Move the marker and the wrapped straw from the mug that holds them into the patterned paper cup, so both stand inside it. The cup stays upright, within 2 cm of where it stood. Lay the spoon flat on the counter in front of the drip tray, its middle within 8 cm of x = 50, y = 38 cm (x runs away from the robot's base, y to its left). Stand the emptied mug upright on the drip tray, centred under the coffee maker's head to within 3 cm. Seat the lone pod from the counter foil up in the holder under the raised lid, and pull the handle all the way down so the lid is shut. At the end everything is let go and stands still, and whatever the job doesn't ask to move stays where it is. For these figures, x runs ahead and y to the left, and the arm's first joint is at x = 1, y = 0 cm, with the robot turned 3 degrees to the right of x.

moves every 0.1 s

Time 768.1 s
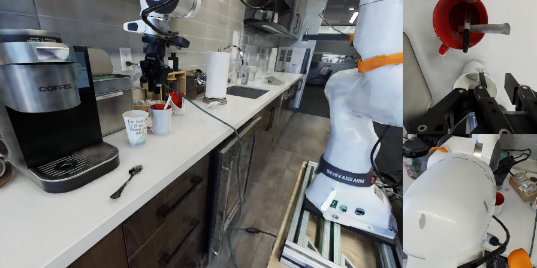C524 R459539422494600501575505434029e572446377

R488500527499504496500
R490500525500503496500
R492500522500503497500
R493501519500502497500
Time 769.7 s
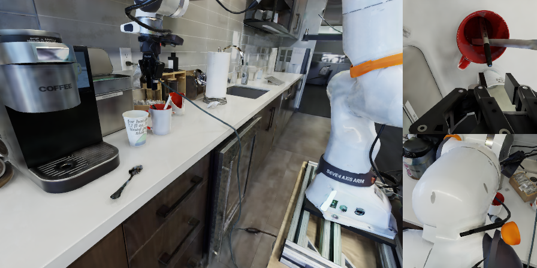C524 R454538434500600500571500429029e561453380

hold
hold
hold
hold
R502513498500496500500
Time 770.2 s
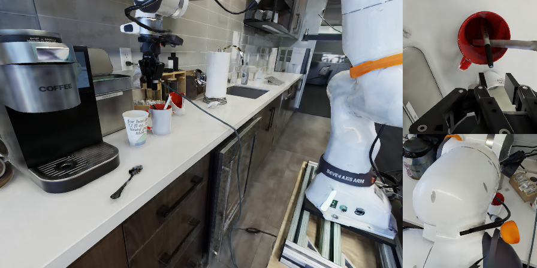C524 R454539434500600500571500429029e560453380

R503525497500493500500
R503528497500493500500
R502531497501494501500
R501528497501495502500
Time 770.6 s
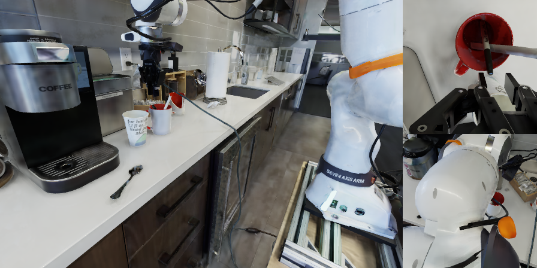C524 R455545434503600500575498434029e558454380

R500525497501496502500
R500519497500497503500
R500516497500498503500
R500514498500499503500
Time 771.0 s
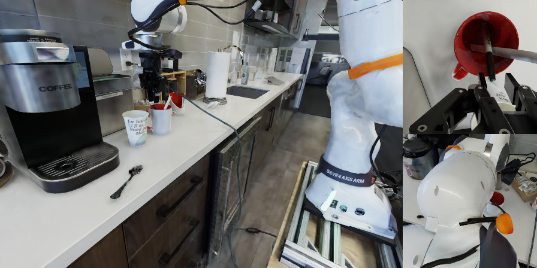C524 R455550434503600500577498436029e557455380

R500513498
R499513498
R499513498
R499513498
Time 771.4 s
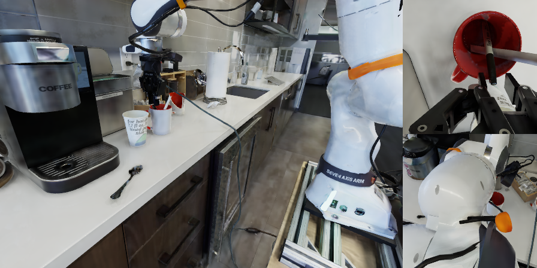C524 R456554434503600500577498436029e557455380

R499510499
R499507499
R499505499500500503500
R499504498500500503500
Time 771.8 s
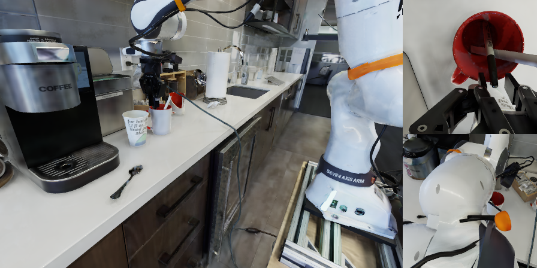C524 R455555434503600500577498436029e556456380

R499504498500500503500
R501503498
R502501498
R503498498
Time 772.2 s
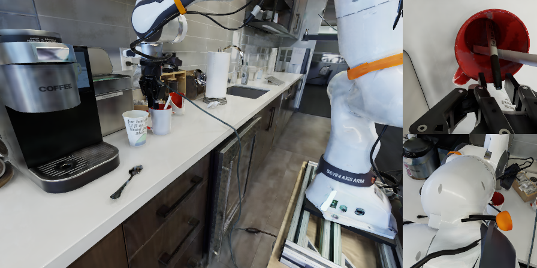C524 R455557434501600500577499436029e556456380

R503496498
R502496498
R502497499
hold
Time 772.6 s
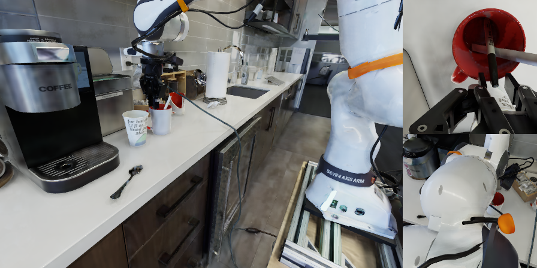C524 R455556433500600499577500436029e558455380

hold
hold
hold
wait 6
R499501501501500500471
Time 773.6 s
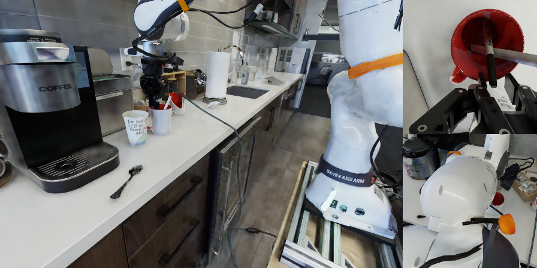C524 R456556433500600499577499436028e558455380

R499501501501500500471
R499501501501500500474
R499501501501500500483
R499501500501500499493
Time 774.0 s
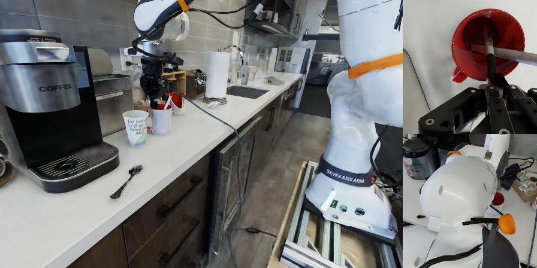C524 R456556433500600499577500436007e558455380

R500501500501500499493
R500501500501500499493
hold
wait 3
R495490496
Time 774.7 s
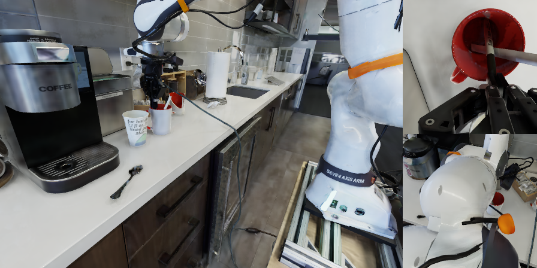C524 R456556433500600500578500437007e558455380

R491479491
R489465487499501502493
R490453485498501503493
R497440488495501507493
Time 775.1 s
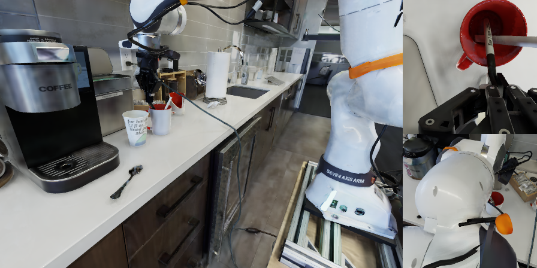C524 R451549431497600501578503438007e559454380

R504430491493501511493
R511423494491501514493
R515421495489500516493
R516443494490499512493
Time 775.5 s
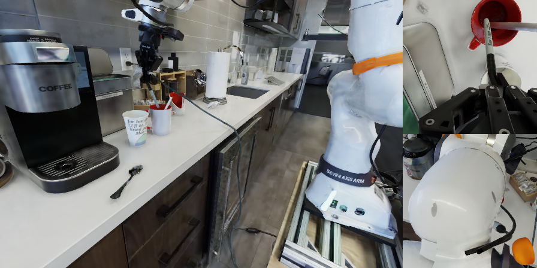C524 R450528432484599498576511436007e567449380

R516467492491498507493
R513488490493498503493
R508499489494497501493
R506501490495497501493
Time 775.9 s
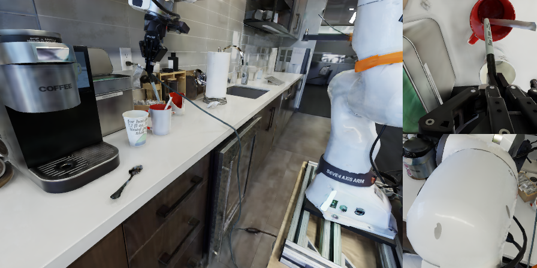C524 R453523432481598495576512436007e572447381

R505499491495498501493
R505497494496498501493
R505495496
R504495497
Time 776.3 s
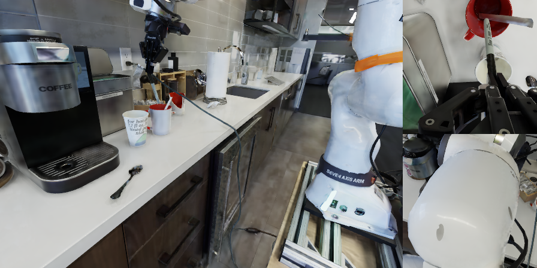C524 R453523430480598491577510437007e573446381

R503497498
R501499499
hold
hold
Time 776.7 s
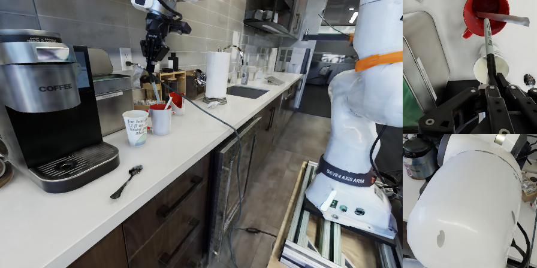C524 R454522430480598490577510437007e574446381

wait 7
R491500488
R484499475
R477498463
R479497469
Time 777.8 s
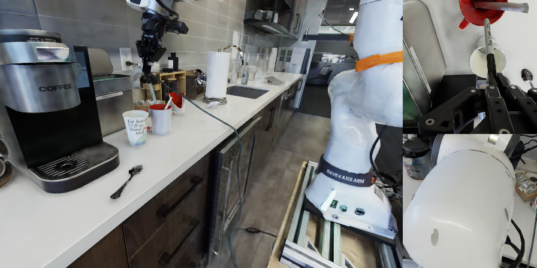C524 R452522424480597489579509439007e573446380

R476496468501503501493
R474496469501504501493
R471496466501504501493
R475497474502504501493
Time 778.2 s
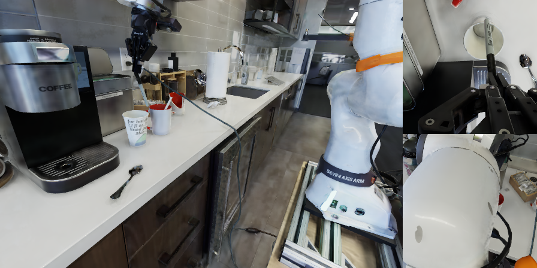C524 R447521412480597488579508439007e572446378

R474506474502504500493
R473515474502504500493
R474518477502503500493
R479529485502503501493
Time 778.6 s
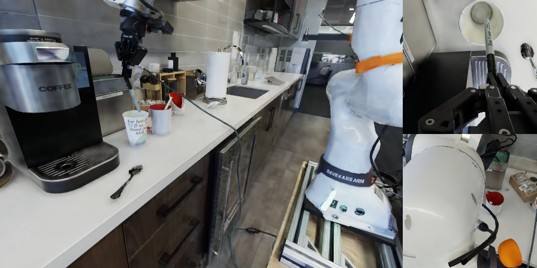C524 R442525403481597487579508439007e569448377

R484537495502503501493
R490536501502504501493
R495539505501504501493
R498537506501503501493
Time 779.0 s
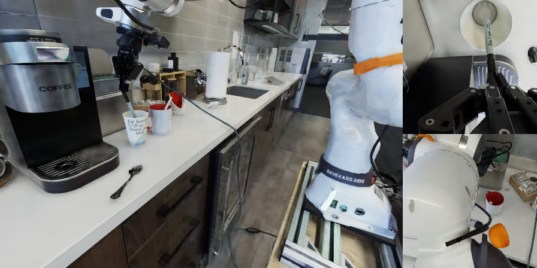C524 R439536403481598489578508438007e565450376

R499535506501502502493
R499524505
R499520505
R499517505
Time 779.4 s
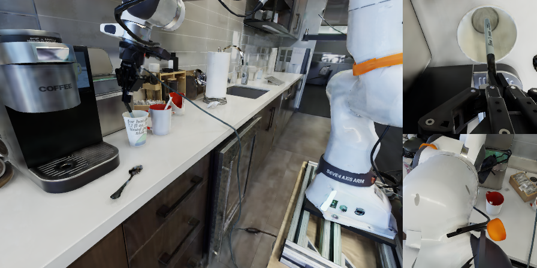C524 R440544405481598489577508437007e563451376

R499516505
R498516504
R498514503
R497512502
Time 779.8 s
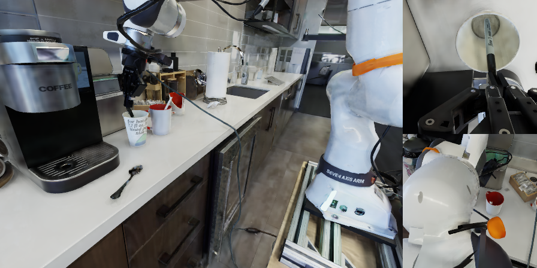C524 R441549406481598489577508437007e563451376

R497511502
R497511503
R497510503
R497508502501500502524
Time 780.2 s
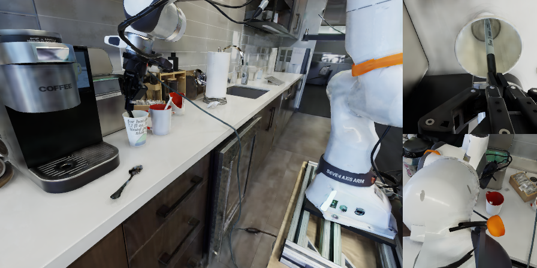C524 R441551406481598489577508437007e562451377

R496505501501500502524
R496502500501500502523
R496501500500500502513
R496501501
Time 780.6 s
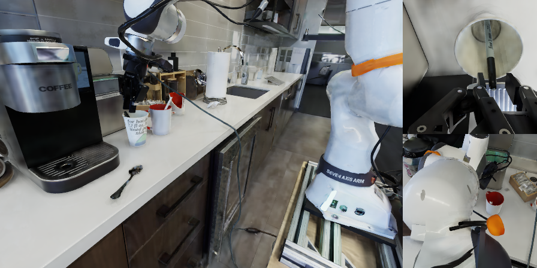C524 R441552406481598489577508437031e562452377

R497501501
R497501501
R498502500
hold
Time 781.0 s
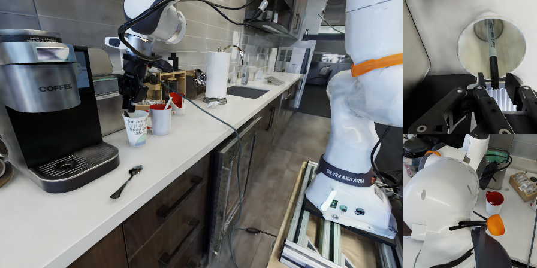C524 R440552406479597489577509437031e562452377

hold
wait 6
R508483505502500501500
R516466509503500502500
R528464517506501504504
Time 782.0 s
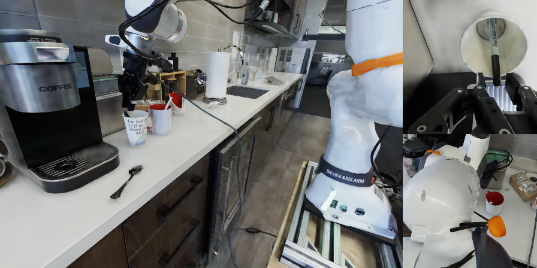C524 R440549408477597490577512437031e564451377

R541468523508501505500
R546478523509502505500
R550487522510502505500
R552491522510502506500
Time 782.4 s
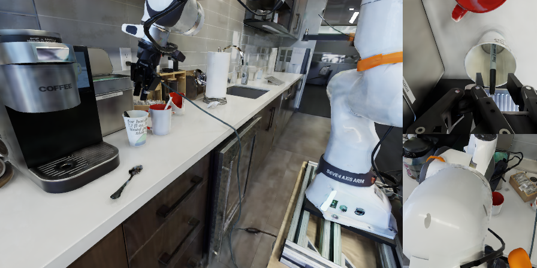C524 R449542416471596499575522438035e575445377

R548493519509503506500
R550492520509504507500
R548490519509504507500
R546490518509503506500
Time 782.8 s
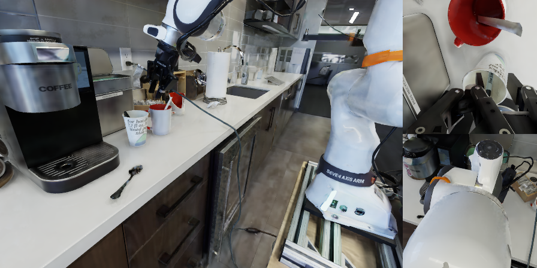C524 R459541422465594507573532440035e586442378

R536492511506503505500
R531492508505503504500
R526493507504503504500
R524494508504503504500
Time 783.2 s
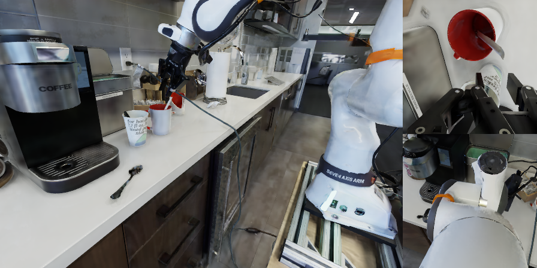C524 R468540427461591514571539442035e596440378

R522494508504503503500
R520495507504503503500
R517495506503503502500
R515495505503503502500
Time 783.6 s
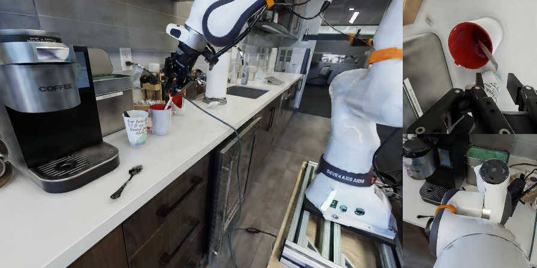C524 R472539429459589517570543443035e600440378

R514495505502503502500
R513494505502503502500
R512495503502503502500
R509495502501502501500
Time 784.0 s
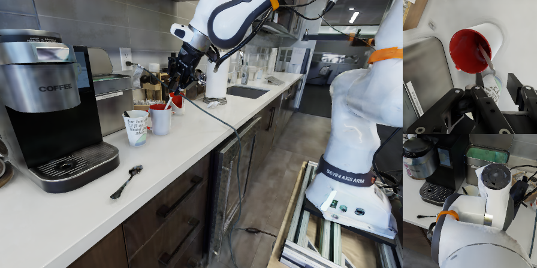C524 R474539431457588519569545443035e602440378

R507496500
R505496499
R505496500
R505497500
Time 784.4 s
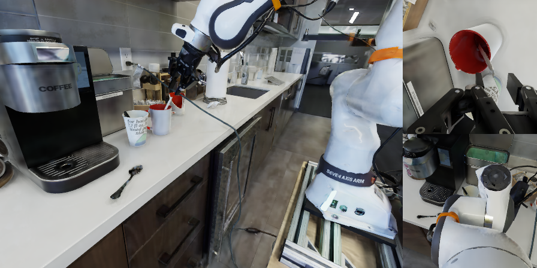C524 R475539431457588519568546443035e603440378

R505497500
R504498500
R503499501
R502500501
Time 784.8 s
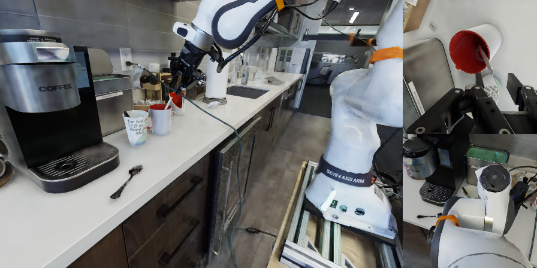C524 R476538430457588520567546442035e605440378

hold
hold
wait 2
R494509501500501499500
R490516502500502499500
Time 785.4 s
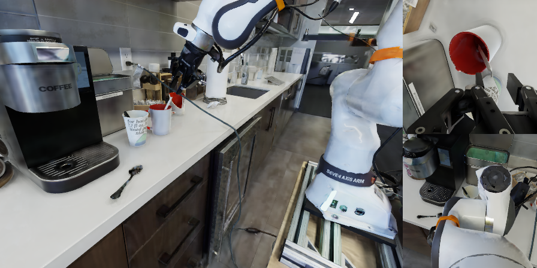C524 R476538431457588520567546442035e605440378

R489519502
R486521503
R483519504
R482517505
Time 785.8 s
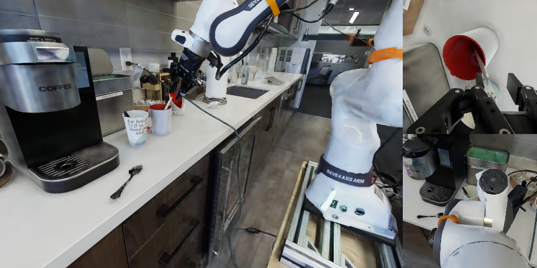C524 R476544431459589520567544441035e600440378

R483512504
R484510505
R484508505
R484508505
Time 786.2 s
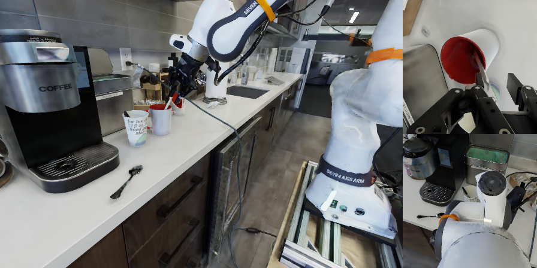C524 R475547432459589521567545441035e597440378

R483509504
R483509504
R484507503
R485504503
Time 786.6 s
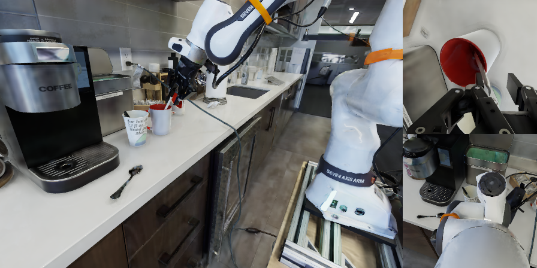C524 R474549432459589521567545441035e595440379

R486502503
R487501502
R488501502
R488501502
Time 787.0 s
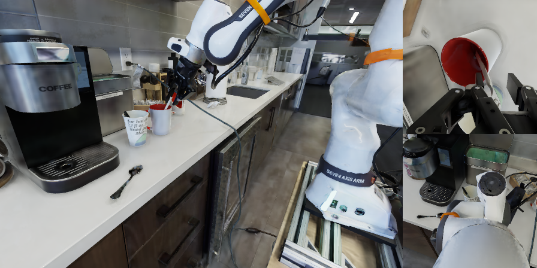C524 R473549432459589521566545440035e594440379

R490502502
R493502502
R496501502
hold
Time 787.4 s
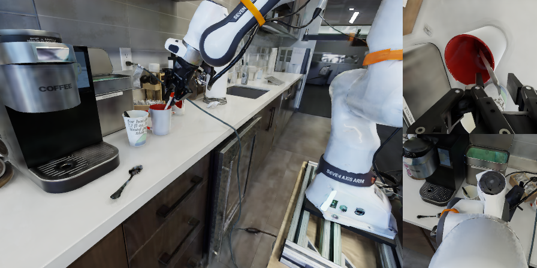C524 R470550433458588521566545440035e591441379

hold
R501499499
R502499499
R502499499
R502499499
R502499499
R502499499
R502499499
R502499499
R503498498
R504497497
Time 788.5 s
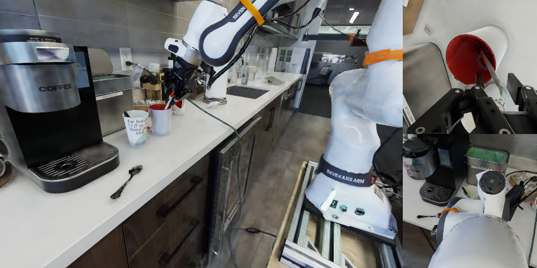C524 R470549433458588521566546441035e591441379

R504498497500501500465
R504499497500501499465
R505500496499501499468
R505501496499501499478
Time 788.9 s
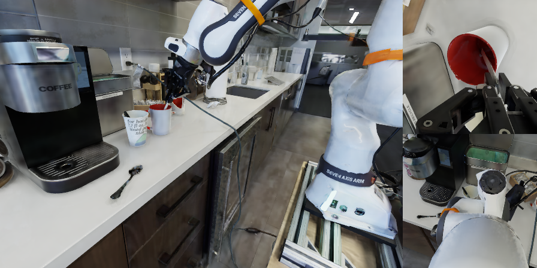C524 R470549433457588521566546441009e591441379

R505501496499501499487
R504500497500501499494
R504500497500501499494
R503500498500501499494
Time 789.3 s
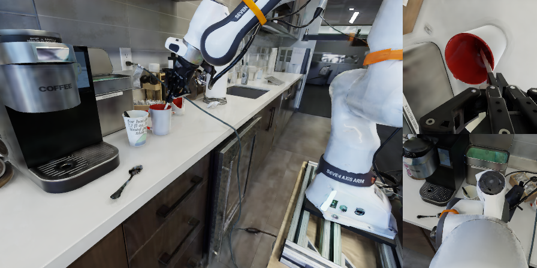C524 R470549432458588521566546441006e592441379

R502500500
R501500502
R501500502
R501501502
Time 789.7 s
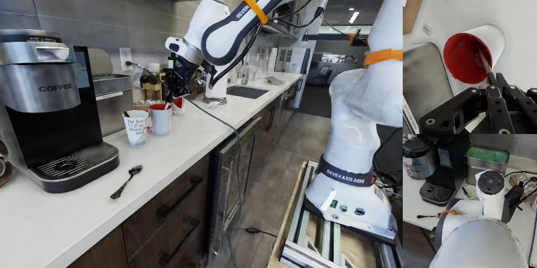C524 R471549432458588521566545440006e593441379

R505490499
R510479496
R513465495
R515454495499500499494
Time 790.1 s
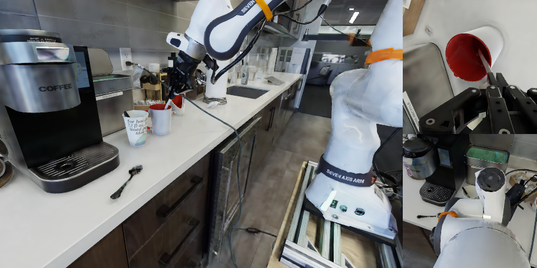C524 R473544431459589521567545440006e598440378

R511444500498500497494
R507437505497499496494
R500432511497499494494
R495431513496498494494
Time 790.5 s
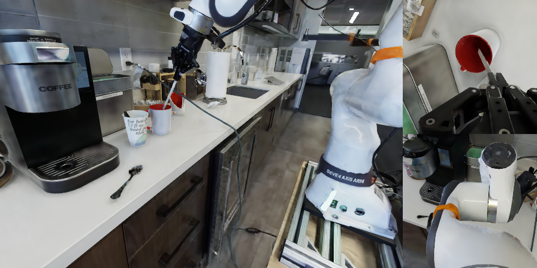C524 R478525433464591520567540438006e608440377

R491452509497497495494
R488474504497497498494
R487493500498496499494
R487503497498496499494
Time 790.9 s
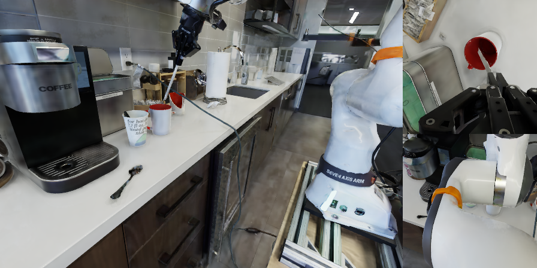C524 R478515435467592520568538437006e609440377

R487504497498496499494
R487503497498496500494
R487502498498497500494
R490501499
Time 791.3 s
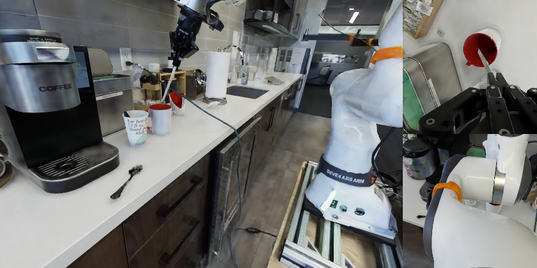C524 R476516434467593517570536438006e607440377

R494500501
R498499501
R501499501
R503499500
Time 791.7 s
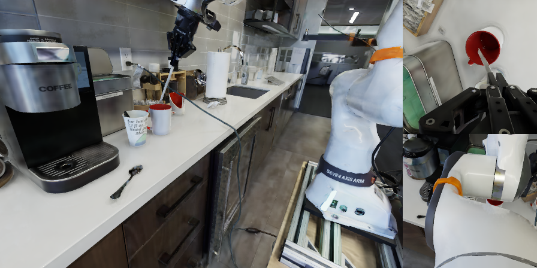C524 R474516435467593517570536439006e605440377

R503499499
R503500499
R502499498
R502499498
R502499498
R502499499
R502500499
R502500499
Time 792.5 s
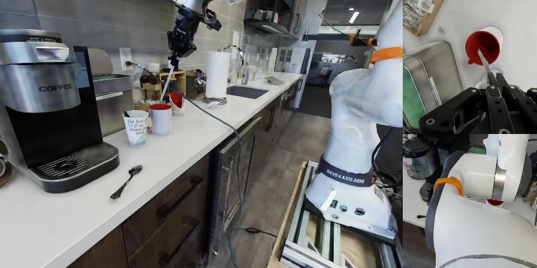C524 R475516435467593516570536438006e605440377

R502501499
R502502499
R501502499
R501502499
hold
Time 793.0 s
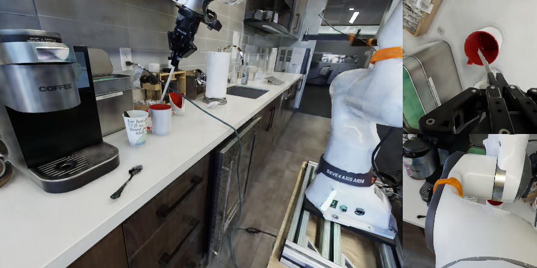C524 R475516434467593516570536438006e606440377

hold
hold
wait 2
R489498489496499498494
R480497478491497495494
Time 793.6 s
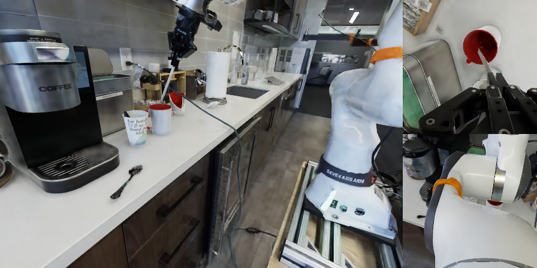C524 R475516432467593514570534438006e605440377

R475496473488496494494
R467495471487495492494
R462496472486495491494
R462498476487495491494
